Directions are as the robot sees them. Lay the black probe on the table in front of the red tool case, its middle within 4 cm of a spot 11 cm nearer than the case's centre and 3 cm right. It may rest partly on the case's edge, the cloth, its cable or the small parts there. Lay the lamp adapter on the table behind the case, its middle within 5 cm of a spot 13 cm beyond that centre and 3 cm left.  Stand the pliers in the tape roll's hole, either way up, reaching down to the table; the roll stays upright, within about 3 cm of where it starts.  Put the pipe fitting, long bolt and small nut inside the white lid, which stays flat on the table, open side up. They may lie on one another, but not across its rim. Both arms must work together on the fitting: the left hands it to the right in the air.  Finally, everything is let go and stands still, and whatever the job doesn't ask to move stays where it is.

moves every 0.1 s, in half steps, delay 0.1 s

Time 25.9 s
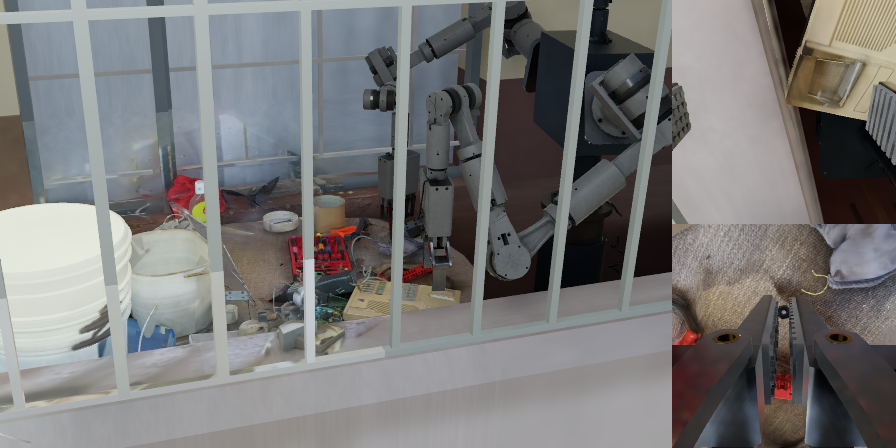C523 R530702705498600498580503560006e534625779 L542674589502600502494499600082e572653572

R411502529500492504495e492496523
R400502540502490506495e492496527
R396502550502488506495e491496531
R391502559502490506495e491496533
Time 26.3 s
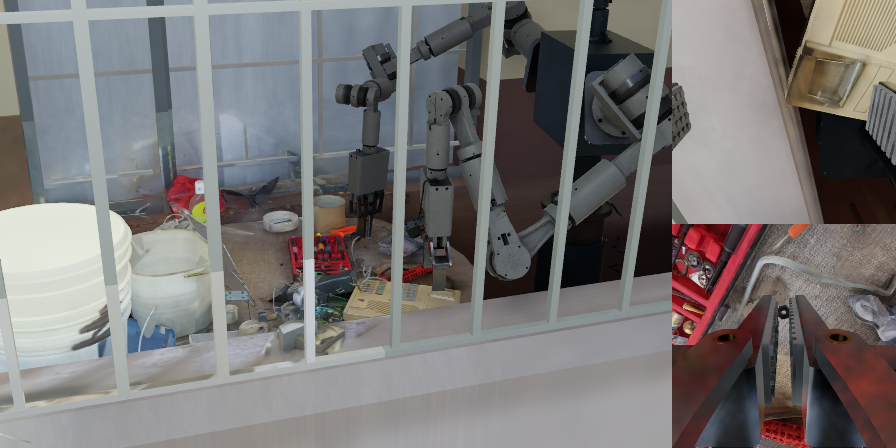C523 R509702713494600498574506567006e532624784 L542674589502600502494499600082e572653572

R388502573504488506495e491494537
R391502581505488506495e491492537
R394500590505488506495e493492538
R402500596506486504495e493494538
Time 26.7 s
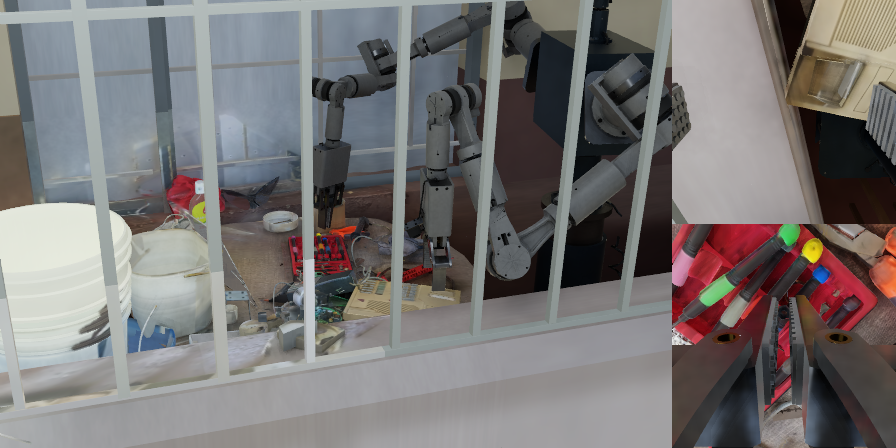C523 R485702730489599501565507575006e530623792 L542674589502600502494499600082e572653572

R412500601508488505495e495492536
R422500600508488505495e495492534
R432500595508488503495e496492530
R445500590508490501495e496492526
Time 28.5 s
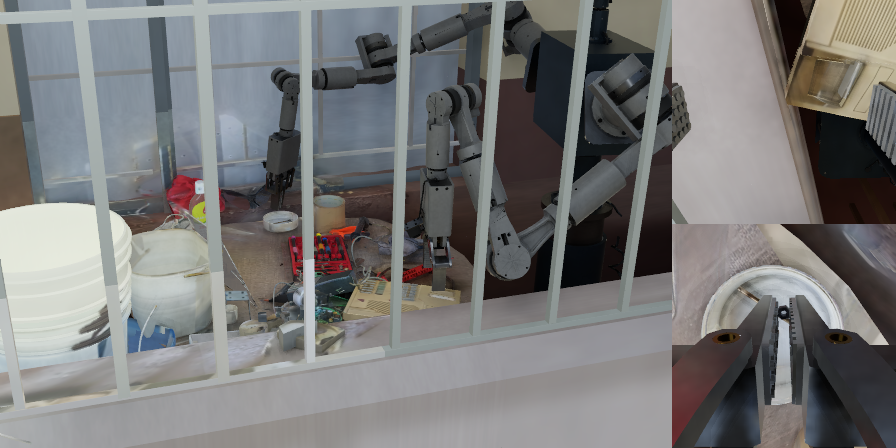C523 R459707766485599508552501585006e529622802 L542674589502600502494499600082e572653572

R502528500
R502522498
R502518500
R500516500
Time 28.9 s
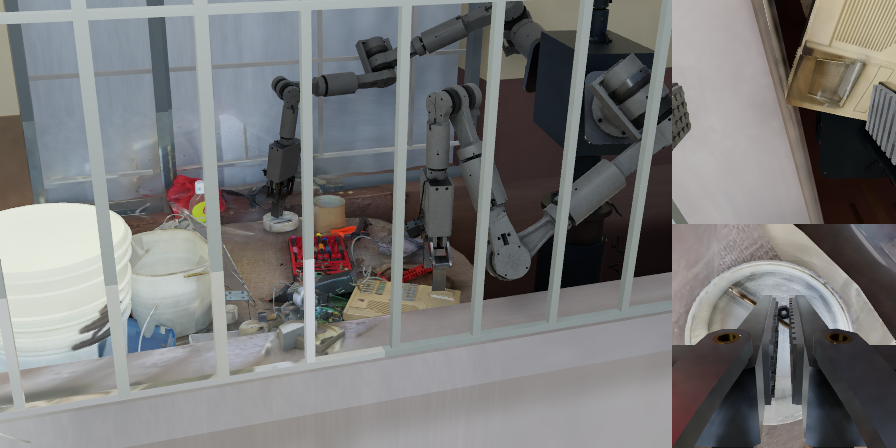C523 R459712766485599508552501585006e530624801 L542674589502600502494499600082e572653572

R500514500
R502510500
R502504500500498500514
R500502500500498500512
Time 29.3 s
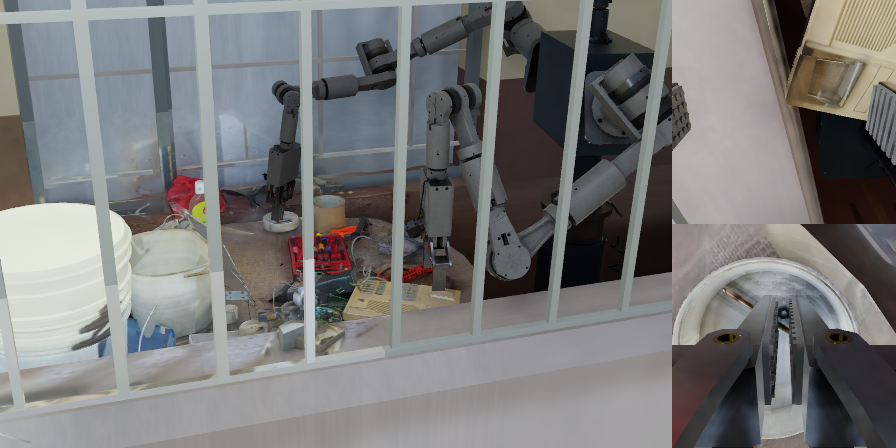C523 R459715766486599508552500585006e530625801 L542674589502600502494499600082e572653572

R500502500500500500511
hold
hold
hold
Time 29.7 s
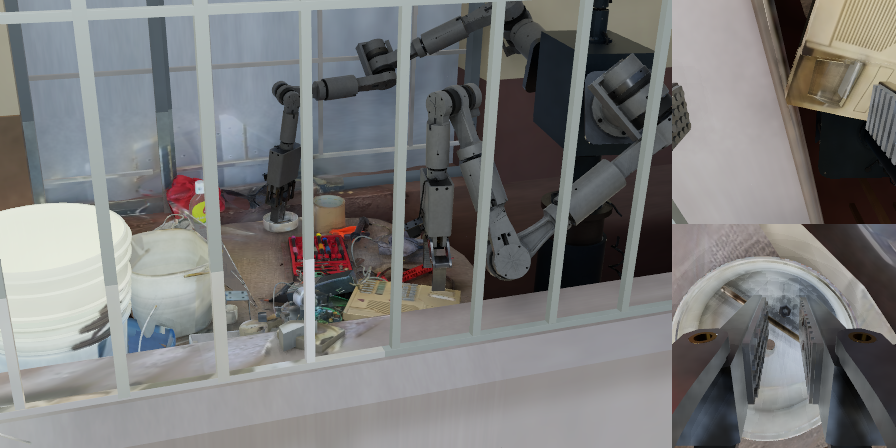C523 R459715766485599508551500586016e530625801 L542674589502600502494499600082e572653572

hold
R500488502
R500476500
R498472500
R498472500
R500472500
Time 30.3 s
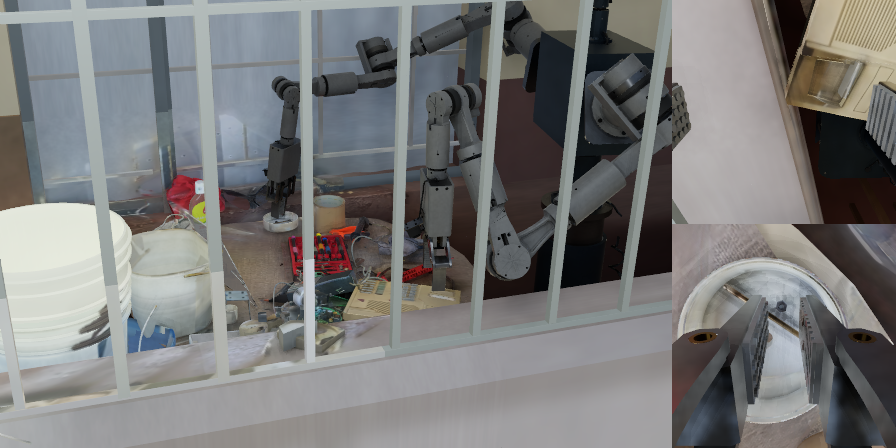C523 R459710767486599508552500586016e530623802 L542674589502600502494499600082e572653572

R500476500
R498476500500500502535
R498472500500500500535
R498472500500500500525
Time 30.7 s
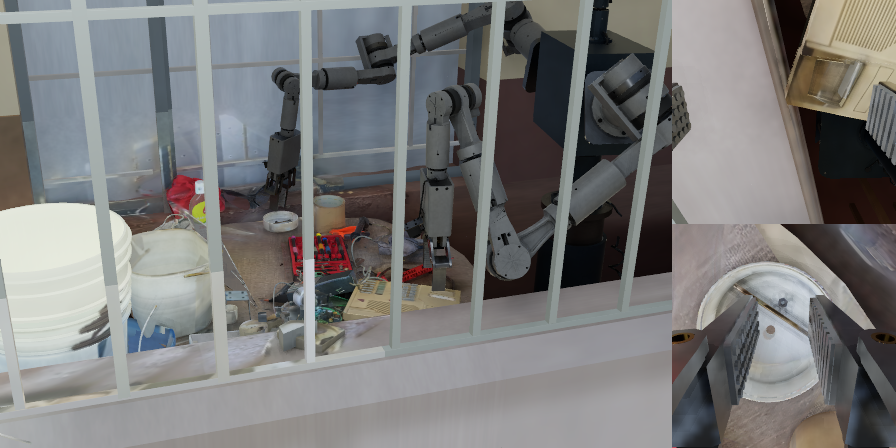C523 R459704766486599508552500586045e529621804 L542674589502600502494499600082e572653572

R498472500500500500507
R498472500
R498474500
R500488500
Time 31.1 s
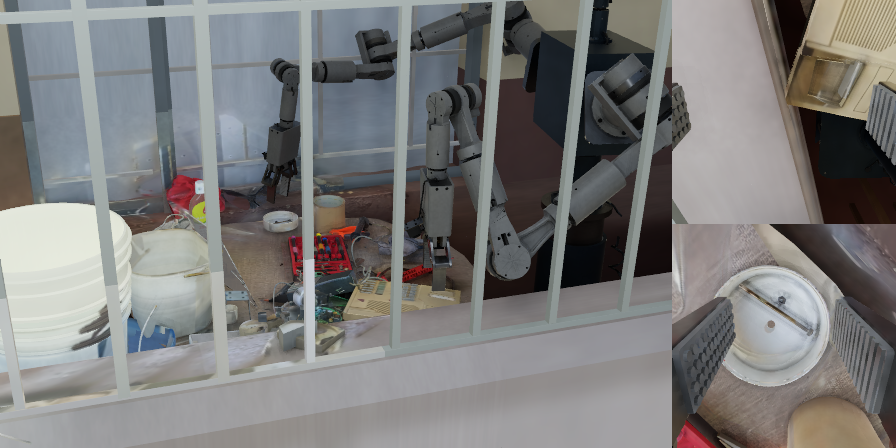C523 R459699767486599509551500586051e528619804 L542674589502600502494499600082e572653572

hold
hold
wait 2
L497502508500502500500e498498502
L485504531502510498500e489494509
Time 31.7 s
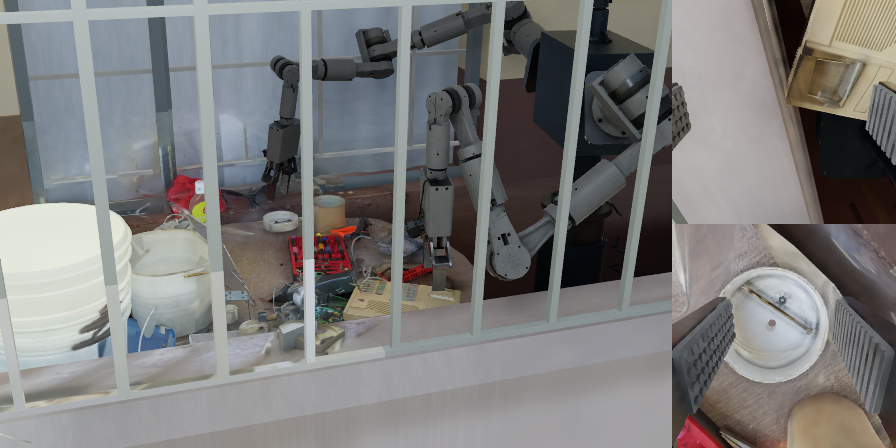C523 R459698767486599509551500586051e528619804 L542674590502600501494499600082e571653573

L473508560504518494500e478488520
L465512587507524491500e470482530
L463516611507530491500e461474537
L463520629507532489500e456468547
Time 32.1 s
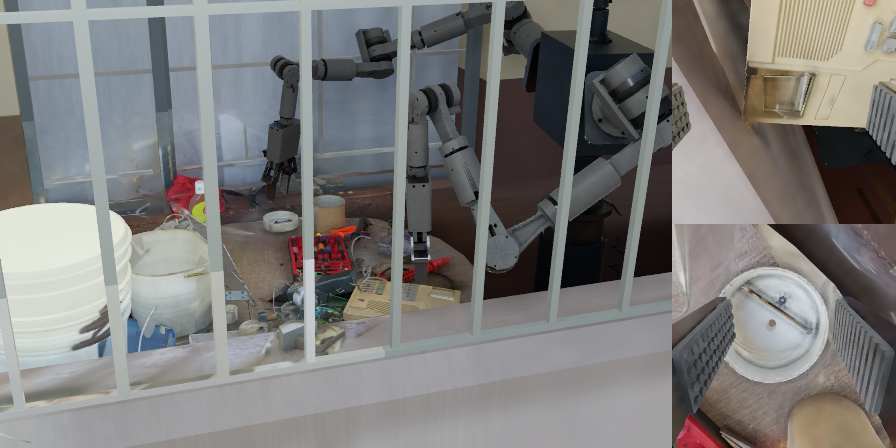C523 R459698767486599509551500586051e528619804 L535677608509599506511493599082e566649579

L469526640505532486500e451462554
L472534646505530486500e451456560
L474540642503526488500e453452564
L473544634501520490500e454446571
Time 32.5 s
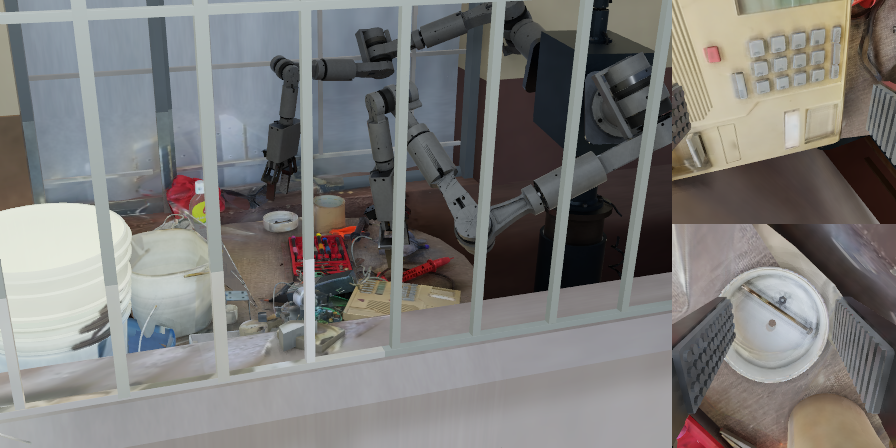C523 R459698767486599509551500586051e528619804 L529685640520598507532486594082e556641591

L470546622498516494500e458440573
L459550607496510500500e464438573
L445546588496504506500e470438572
L430540571495500512500e476440570
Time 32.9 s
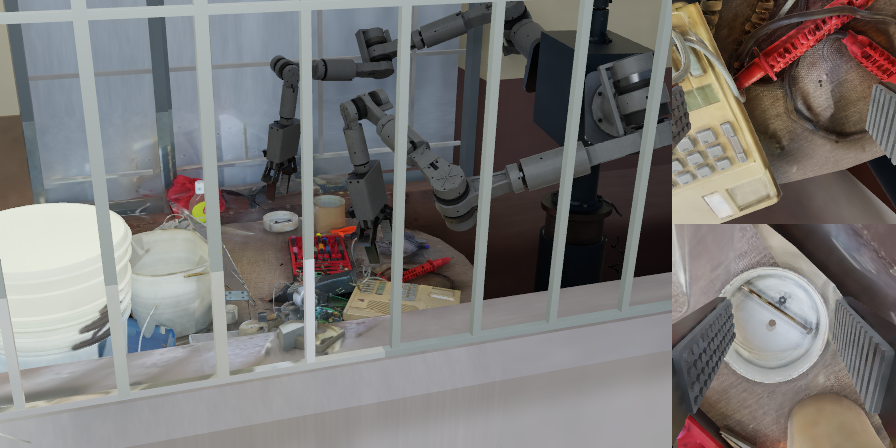C523 R459698767486599509551500586051e528619804 L520696665522597506539486591082e548628606

L415532553495496518500e483442567
L404518540498494522500e489446559
L400506526498494524500e492452554
L400496516496494524500e496458550
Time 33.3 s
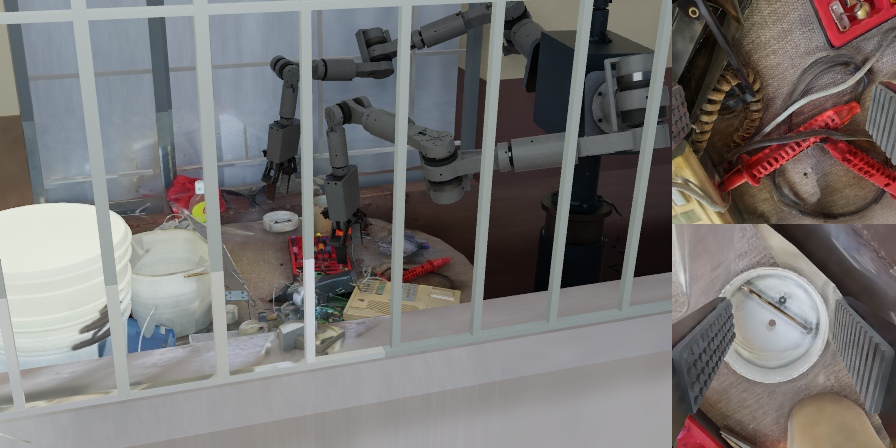C523 R459698767486599509551500586051e528619804 L500701674507600505537493593082e545618618

L413486509498494520500e499464542
L435484505499496516500e500474526
L462490503499498510500e501486516
L486496501e500496506
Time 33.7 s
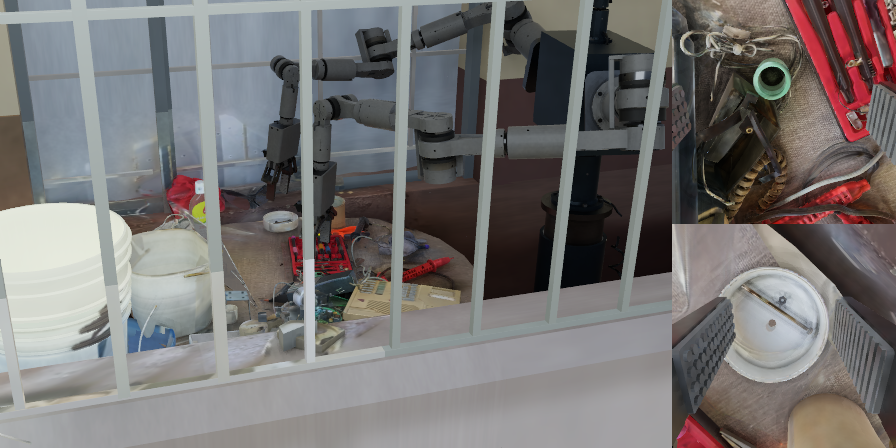C523 R459698767486599509551500586051e528619804 L486699676495600504534498594082e545612625

hold
hold
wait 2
L500504500500514500460
L502508500500526500460
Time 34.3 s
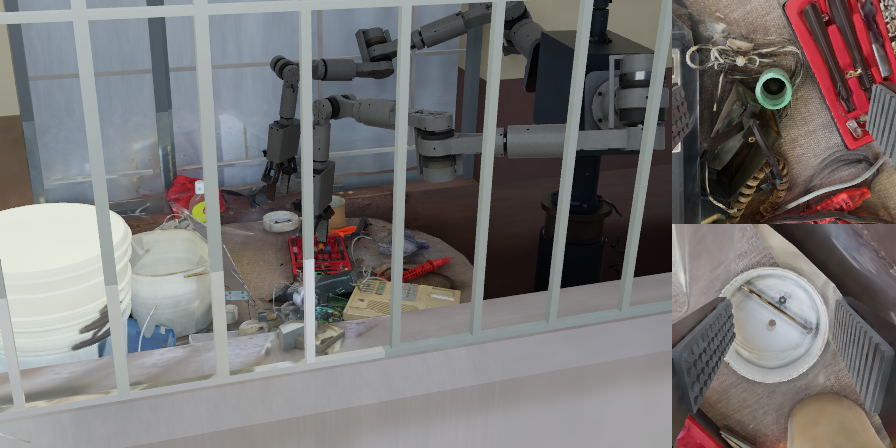C523 R459698767486599509551500586051e528619804 L486699676495600504539499592074e545611625

L502508498498528500464
L502508498498528500483
L500508498500528500500
L502508500500528500505
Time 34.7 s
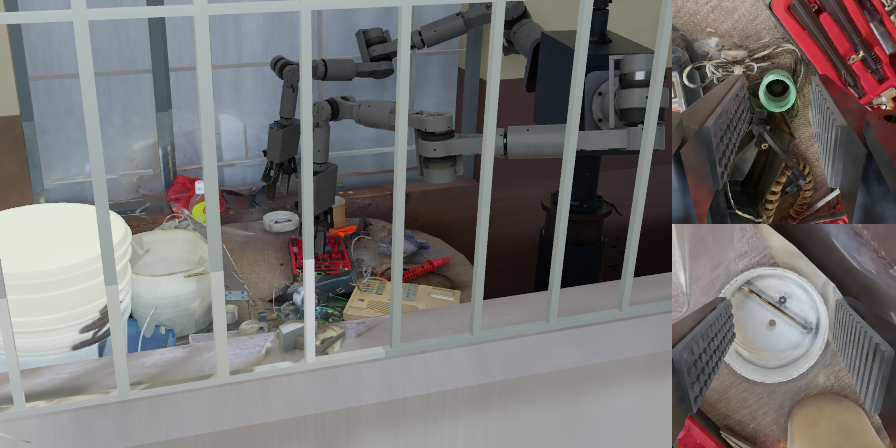C523 R459698767486599509551500586051e528619804 L486700676496600505559499581034e545612625

L502508500500528498500
L502508498500530498500
L500518498500514500500
L502526498
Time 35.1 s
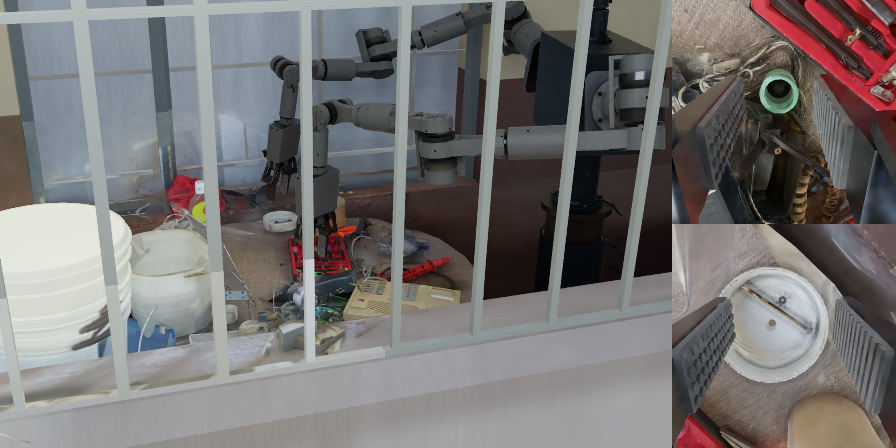C523 R459698767486599509551500586051e528619804 L486703676497600506573498569035e546613626

L504528498
L502528498
L502522498
L502520498
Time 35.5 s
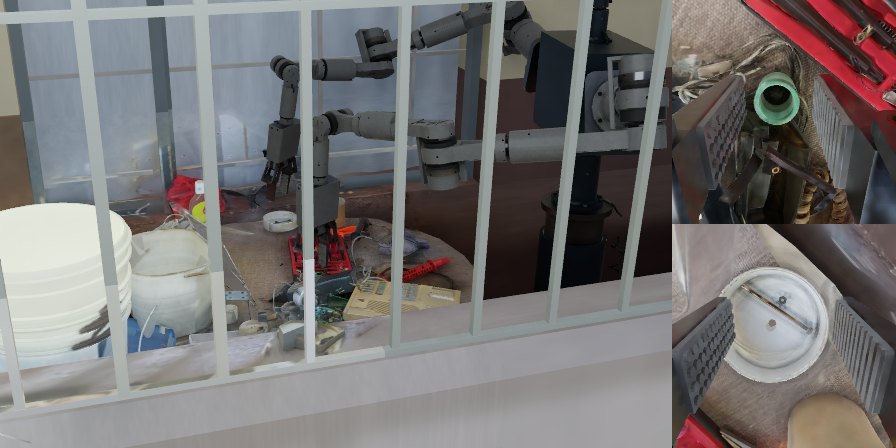C523 R459698767486599509551500586051e528619804 L487708676497600506572498569035e547616627

L502520498
L502516498
L500512498
L500506500e498492500
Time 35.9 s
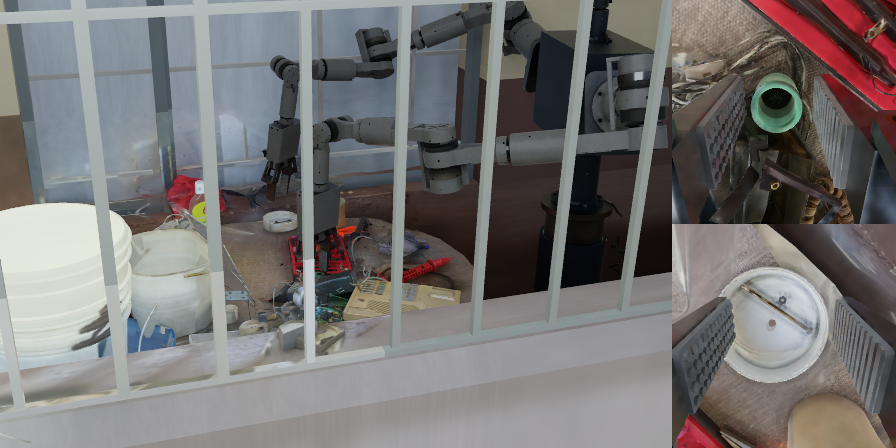C523 R459698767486599509551500586051e528619804 L487711675497600505572498569035e547618627

L502504500e496490498
L498502496498500502465
L498498500500500500465
L500500500500502500475
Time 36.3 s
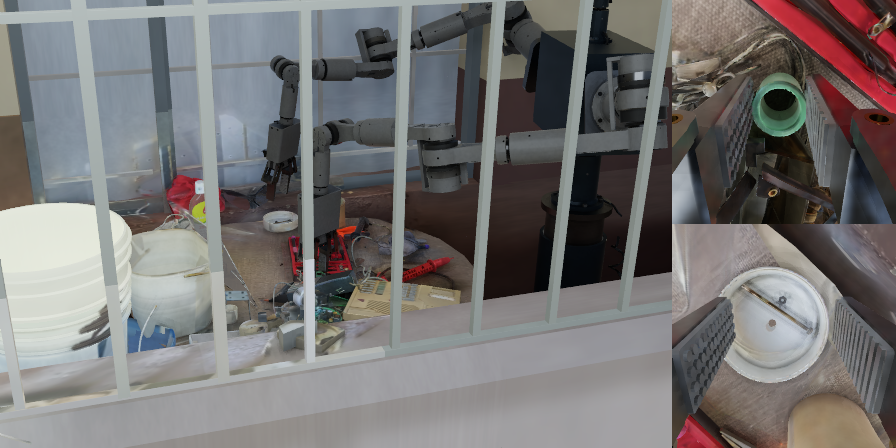C523 R459698767486599509551500586051e528619804 L487712675497600505572498569026e547617627

L500500500500500500475
L500500500500500500475
L498490504
L498482506
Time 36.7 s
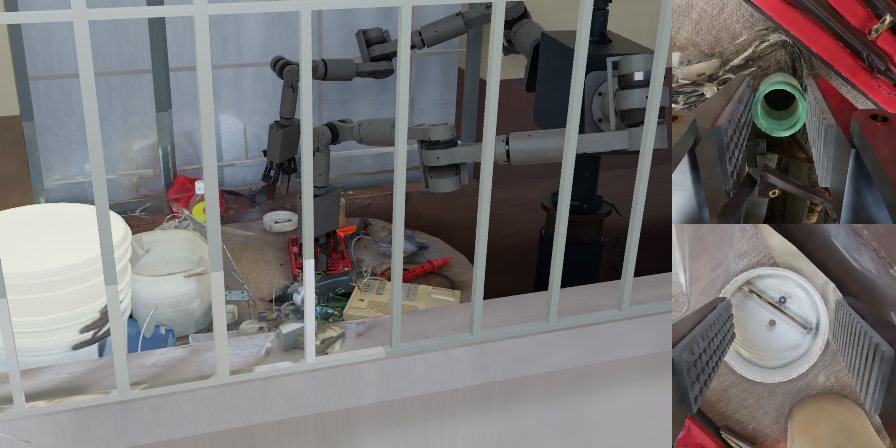C523 R459698767486599509551500586051e528619804 L487712675497600505573499569026e547617628

L495476508
L497474508
L496472506
L496472506
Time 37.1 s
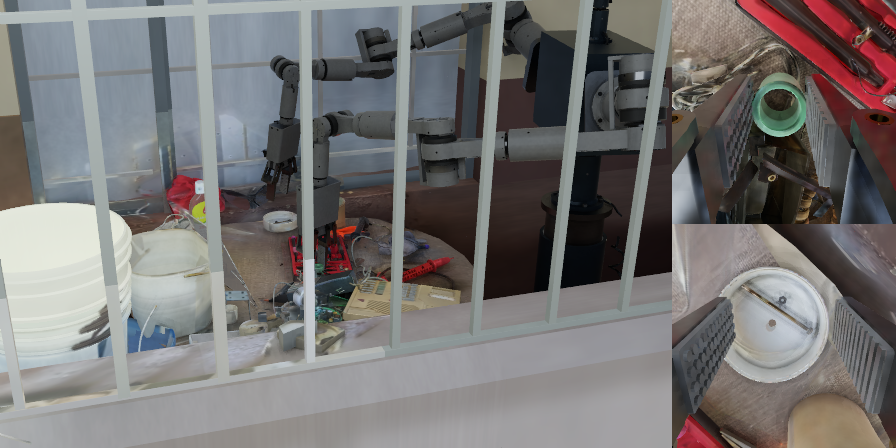C523 R459698767486599509551500586051e528619804 L486707677497600505573499569026e546614628

L496472506
L498480506
L498480506
L498474504
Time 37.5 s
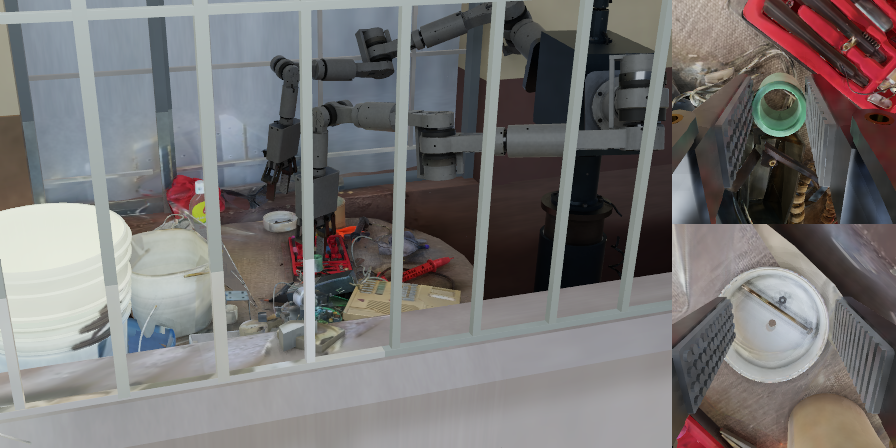C523 R459698767486599509551500586051e528619804 L486702678497600505573499569026e546611629

L496472504
L496472504
L498472506
L496472506
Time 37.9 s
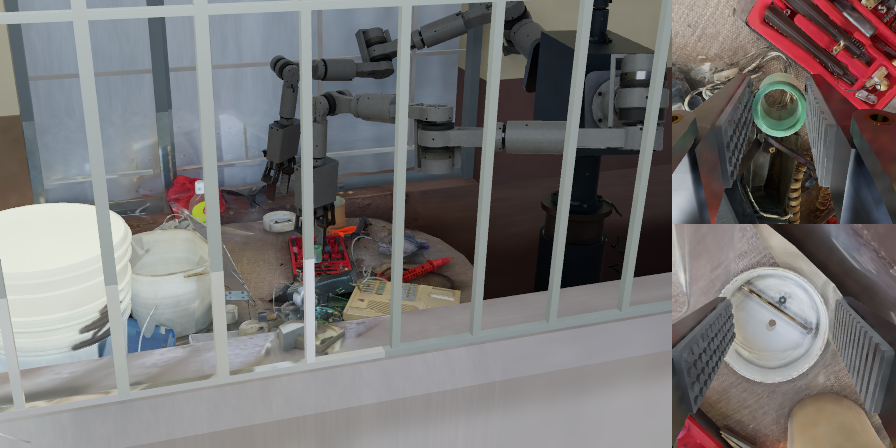C523 R459698767486599509551500586051e528619804 L485696678497600505573499569026e545608629

L496472504
L498476504
L500488504
hold
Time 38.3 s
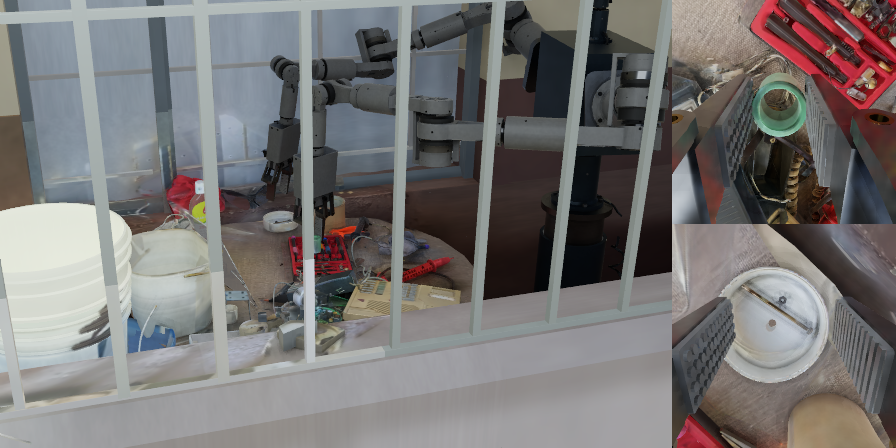C523 R459698767486599509551500586051e528619804 L485691679497600505573499569026e545605630

hold
hold
L504504502502498498490e500504500
L513512511509496493490e499512490
L524520524519492487490e498522476
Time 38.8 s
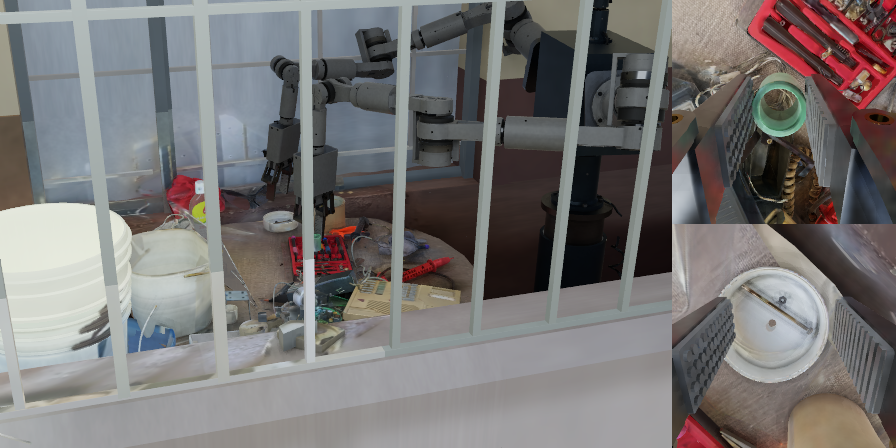C523 R459698767486599509551500586051e528619804 L486692680499600508571495570026e545607628

L533528533527488484490e495536457
L539526539536484479490e498546446
L539516541542480477490e501554438
L533504539546474476490e506562428
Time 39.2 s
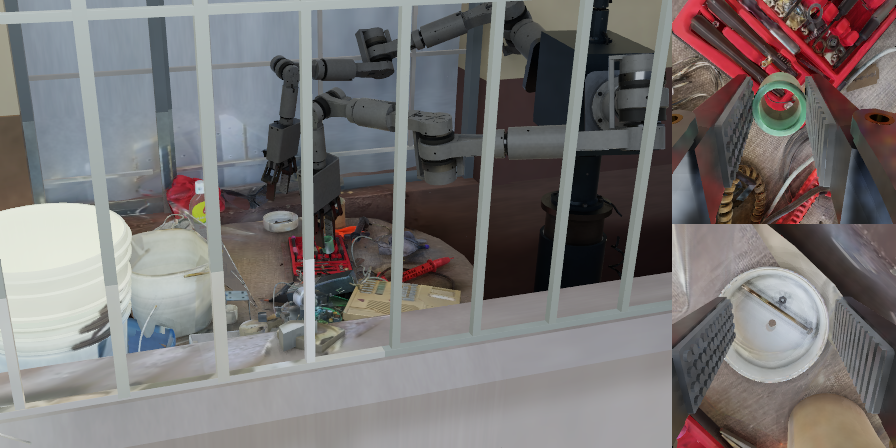C523 R459698767486599509551500586051e528619804 L494696689510593534560467573026e545615619

L521488534548470474490e512564429
L504472520548468476490e518564427
L488458505550464478490e524566424
L473448486550462480490e532566422
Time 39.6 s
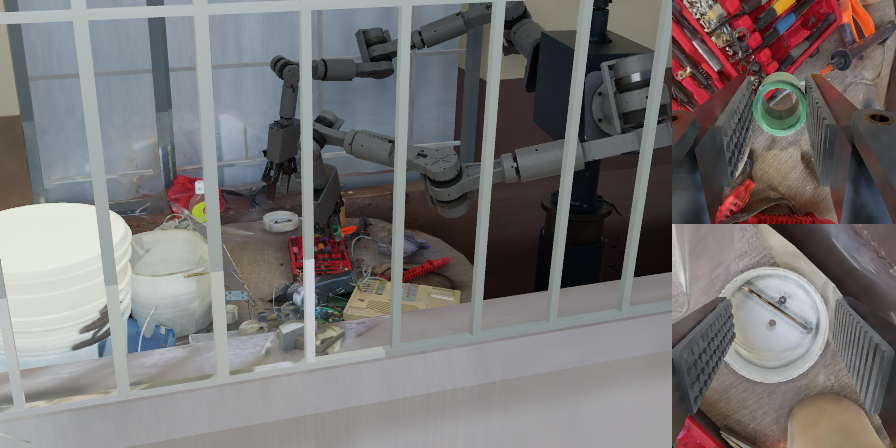C523 R459698767486599509551500586051e528619804 L495690695513572569534432565026e549629603

L461444463546462482490e536560427
L450440448541462483490e537552435
L447446436537464487490e539546441
L451452430531468490490e536540447
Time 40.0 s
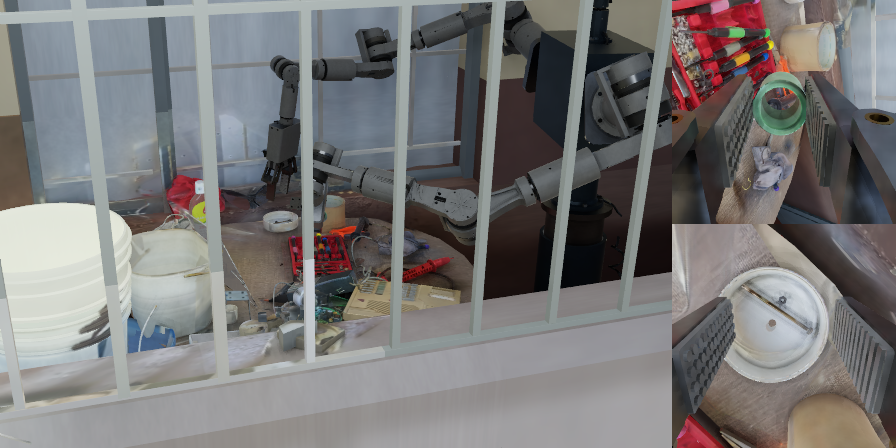C523 R459698767486599509551500586051e528619804 L485677685497545589508411545026e556640589

L459460433525474492490e531530458
L470472445518482495490e525522470
L483486466510488497490e515512483
L493496485e507506493
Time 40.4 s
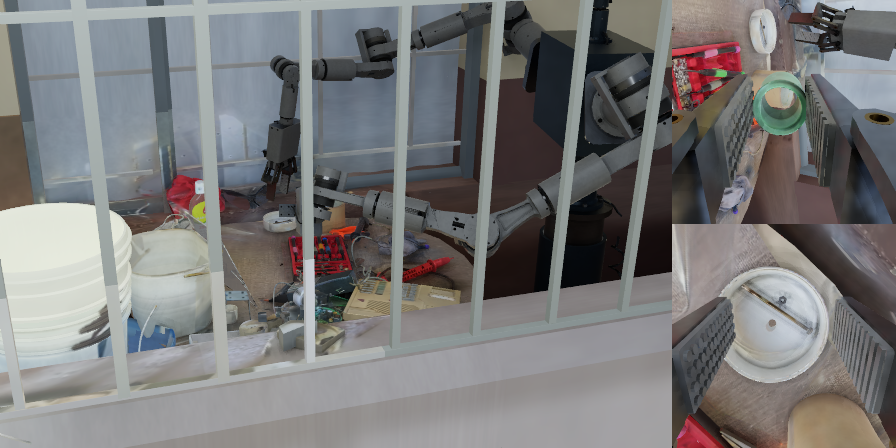C523 R459698767486599509551500586051e528619804 L478670674485533593498406533026e561645582

hold
hold
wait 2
R505504482494502500500e502504498
R523512434479510492500e505516488
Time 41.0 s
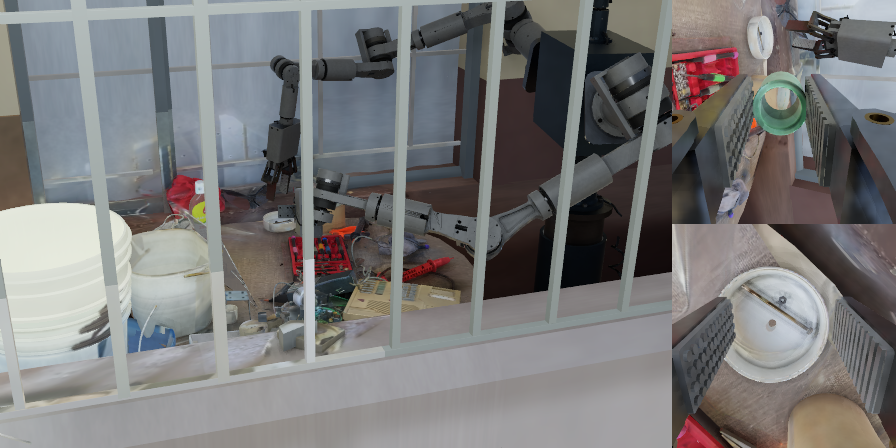C523 R459698765486599507552502585051e529620803 L477670673485532593498405532026e562646581

R544518373457520483500e508530475
R562512322440528475500e513542467
R571492297428536466500e519550461
R569462289421540456500e522554454
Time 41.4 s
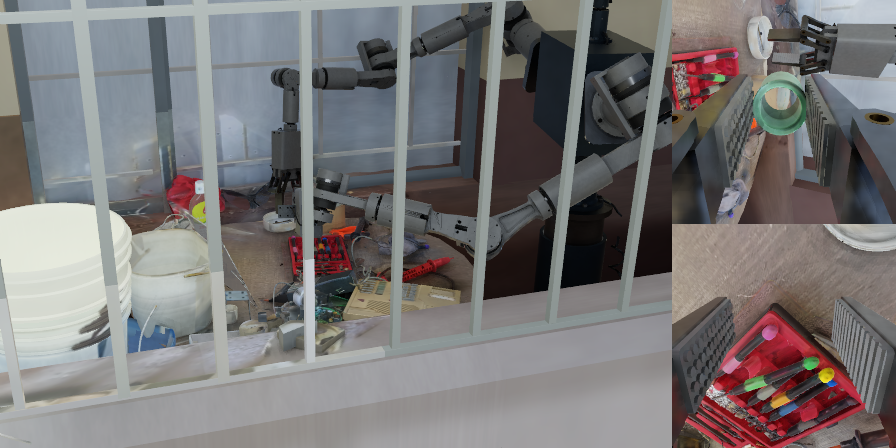C523 R472698729501594465571524566051e531627797 L477670673485532593498405532026e562646581

R556432300422544450500e526552452
R538410327424544448500e528550456
R519400365430540448500e529546460
R501410408442534451500e525538464
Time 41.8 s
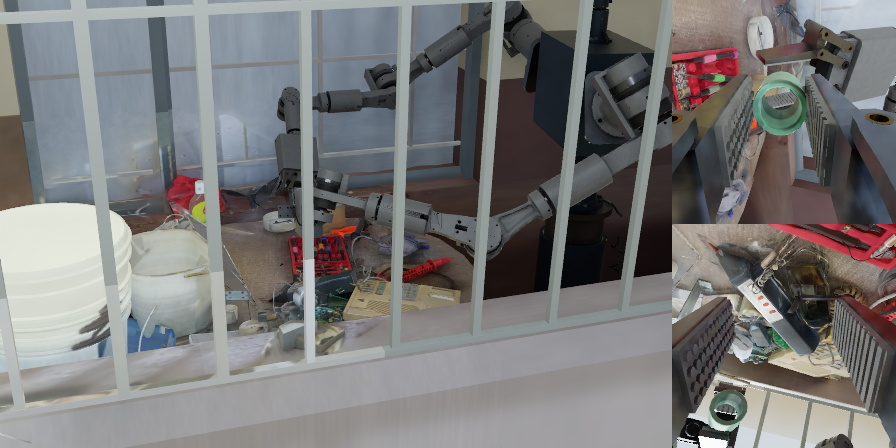C523 R480679691511556418596517524051e536637789 L477670673485532593498405532026e562646581

R493428439455526462500e520526472
R492458471476514478500e513516485
R497486490493504491500e505504492
hold
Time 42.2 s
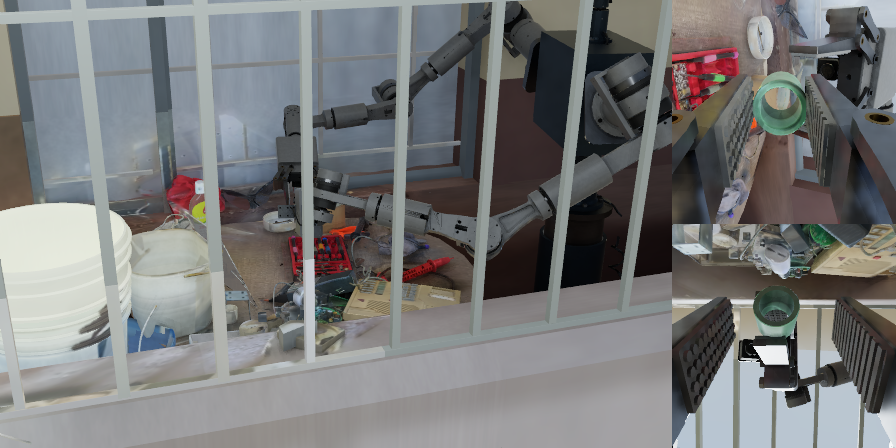C523 R478669683509535407600502510051e540641784 L477670673485532593498405533026e562646581

hold
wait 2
R500502496
R501502490
R501502488
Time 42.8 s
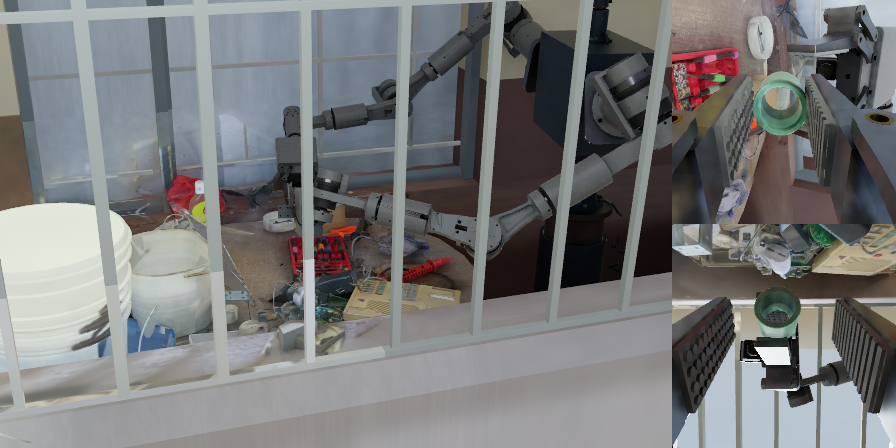C523 R478670682509535407600501510051e539641784 L477670673485532593498405533026e562646581

R501502490
R499500492
R499500492
R500500494
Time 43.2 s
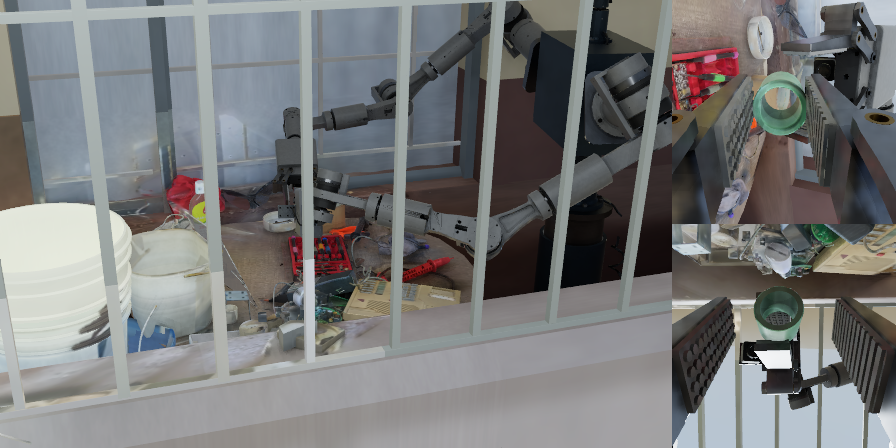C523 R478670680509535407600501510051e539640782 L477670673485532593498405533026e562646581

R500500494
R500502494
R500502494
R500500496
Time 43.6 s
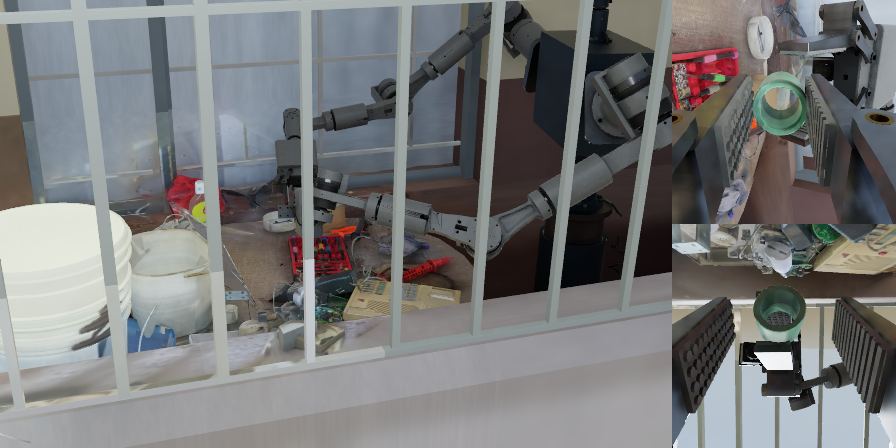C523 R478670679509535407600501510051e539639781 L477670673485532593498405533026e562646581

R498500496
R498500494
hold
R500502498
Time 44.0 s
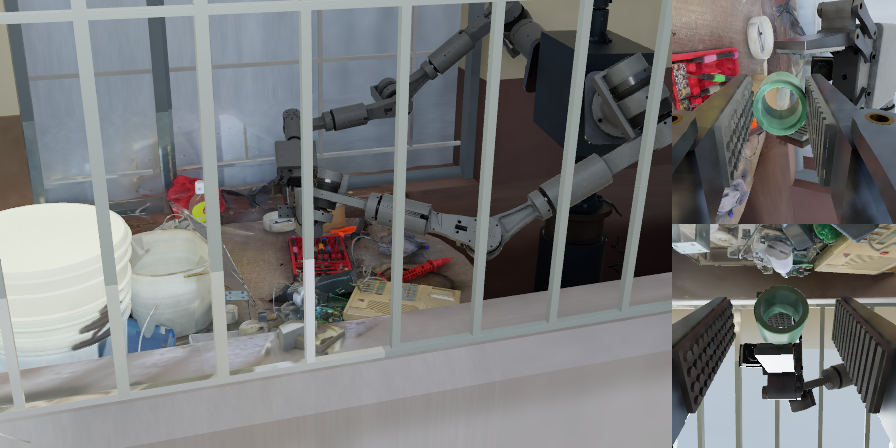C523 R478670678509535407600501510051e539639780 L477670673485532593498405533026e562646581

R500502498
R502502496
R500502494
R500502496
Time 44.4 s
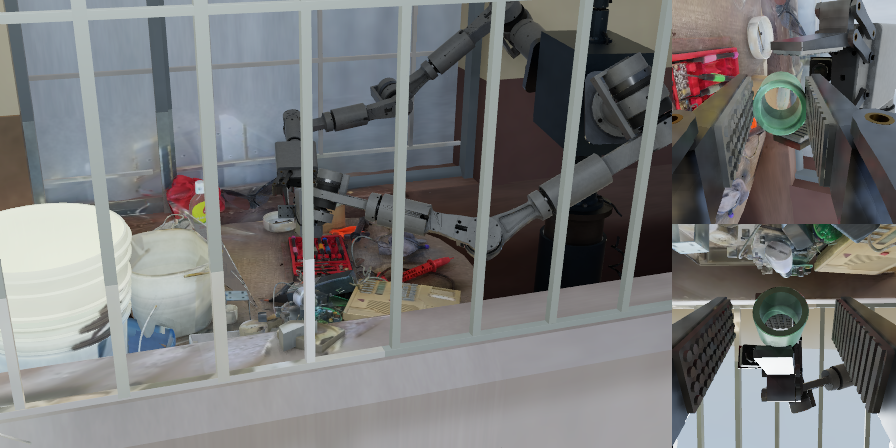C523 R478670677509535407600501510051e539639780 L477670673485532593498405533026e562646581

R500502496
R500500498500500500460
R500500498500500500460
R500500500500500502461
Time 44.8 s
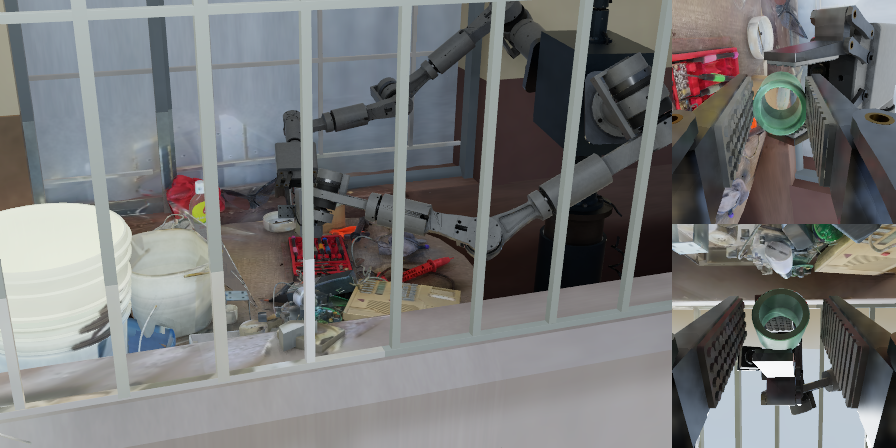C523 R478671677509535407600501510027e539638779 L478670673485532593498405533026e562646581

R500500500500500500474
R500502500500500500474
R500500500500500500474
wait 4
L500500500500500502526
L500500500500500502526
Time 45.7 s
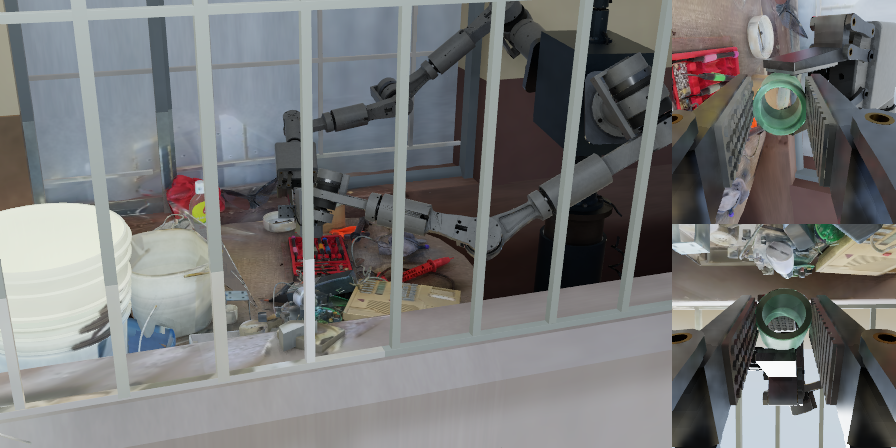C523 R478671677508535407600501510027e539638779 L478670673485532593498405533027e562646581

L500500500500500500524
L500500502500500500509
hold
hold
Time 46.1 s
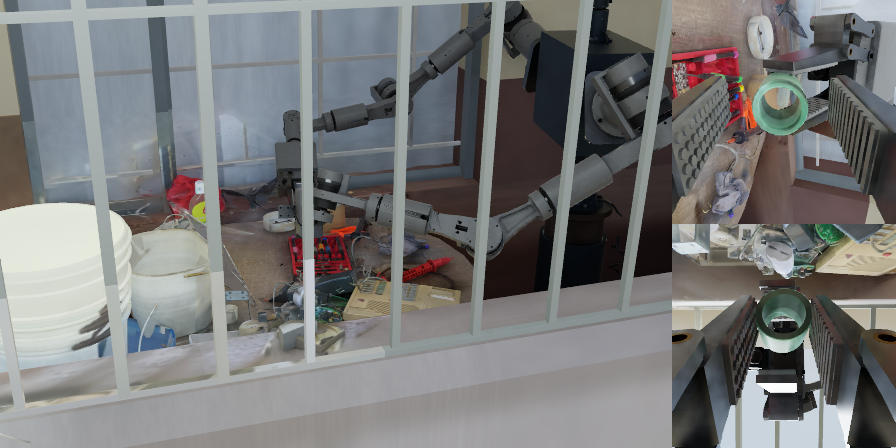C523 R478671677508535407600501510027e539638779 L478670673485532593498405532050e562646580

hold
L501490492500500500521
L501480484500500500521
L501478482500500500516
L501480482500500500505
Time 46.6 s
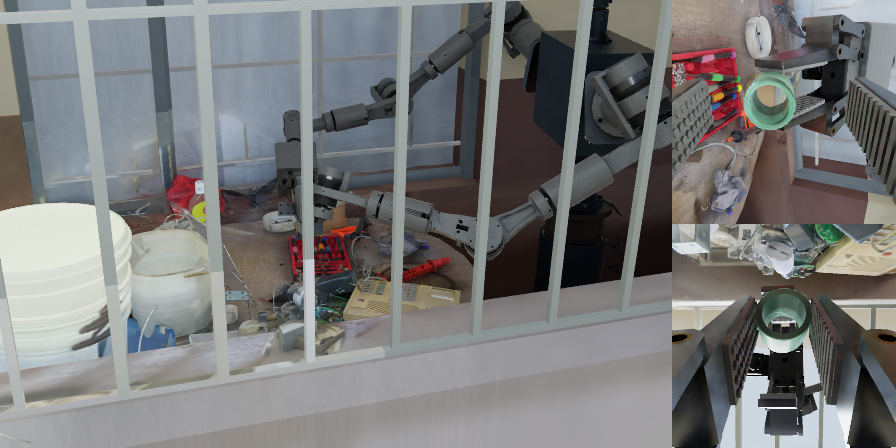C523 R478671677508535407600501510027e539638779 L478667671485532593498405533069e562645579

L501480482
L501478484
L501488490
L500498496
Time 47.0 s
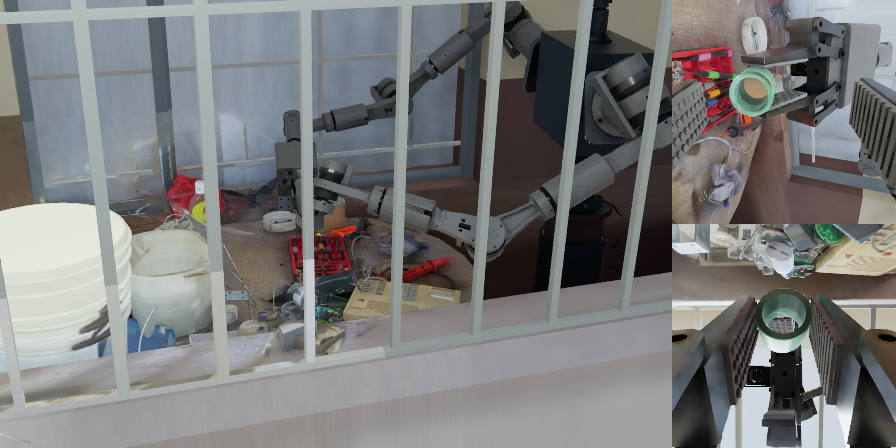C523 R478671677508535407600501510027e539638779 L478663668484532593499405533070e562644576

L500500500
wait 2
R500504504502498504490e502504502
R501520516509494517490e503510510
R503540532516490531490e506518521
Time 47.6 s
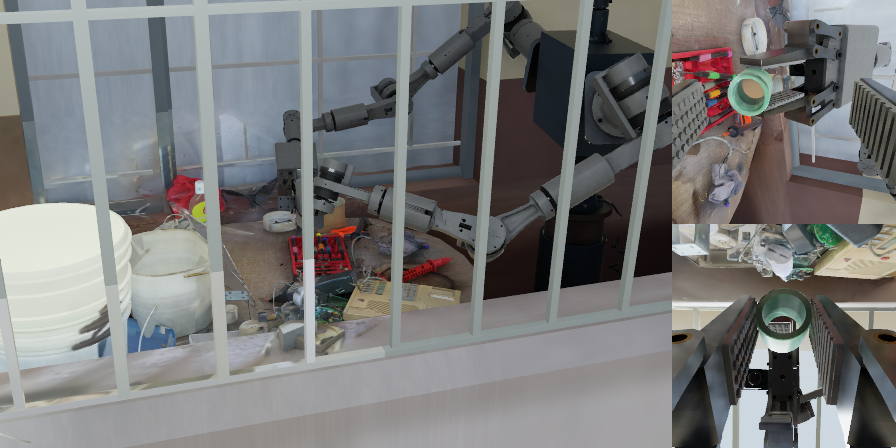C523 R478672678509538408599507512027e539639781 L478663668484532593499405533070e562644576

R502556550525482544490e508522529
R496572570534476553490e507522533
R489580587539474559490e511528539
R483580605545468566490e516532547
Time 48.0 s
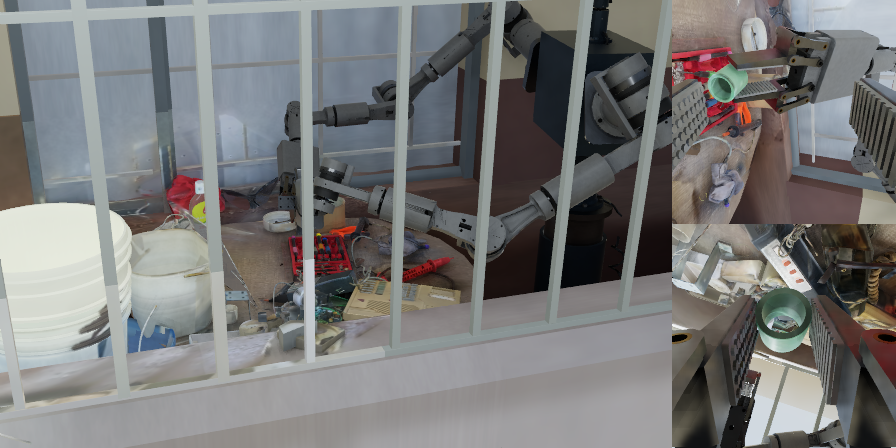C523 R477687692503561421586539534027e541644787 L478663668484532593499405533070e562644576

R476578620551464568490e518532550
R467568632555462569490e520532552
R463552639557462565490e522532554
R461534641557462561490e524530552
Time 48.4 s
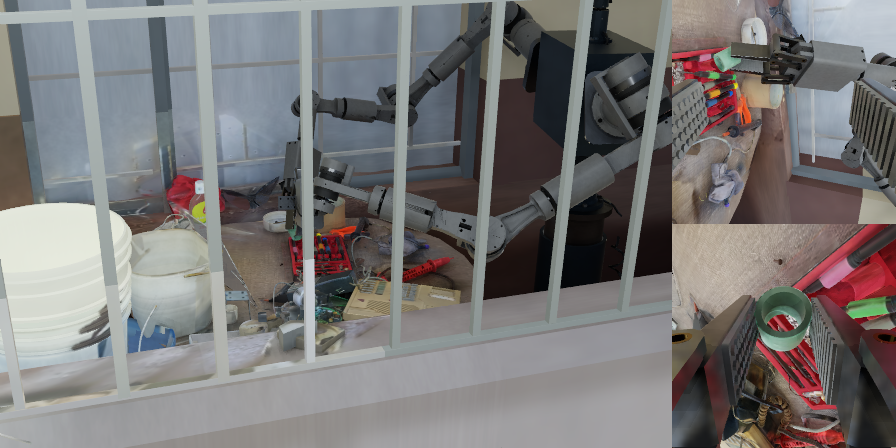C523 R471702721483585451544552574027e545651798 L478663668484532593499405533070e562644576

R459512635560462557490e524526550
R464496625556468551490e524522548
R469480610551470544490e525520544
R474470594545474536490e521516538
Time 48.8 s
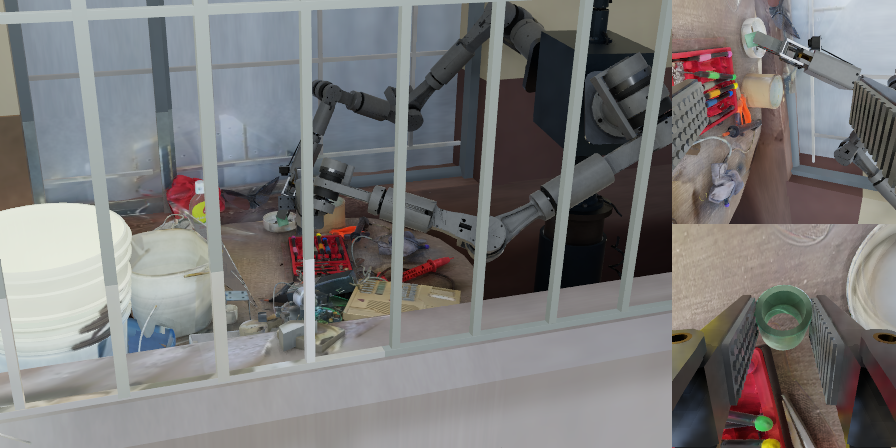C523 R462702749456588481504523597027e550656807 L478663668484532593499405533070e562644576

R482468573538482529490e518512530
R488474551528488522490e514510523
R496484528515492511490e509506515
R499494510504498502490e504502506
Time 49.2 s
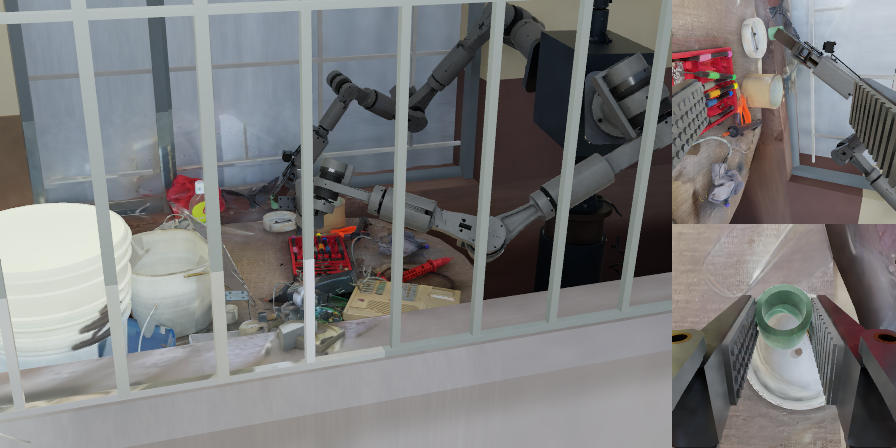C523 R459697760443582495492501600027e553658813 L478663668484532593499405533070e562644576

hold
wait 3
R500514500
R500524502
R502528502
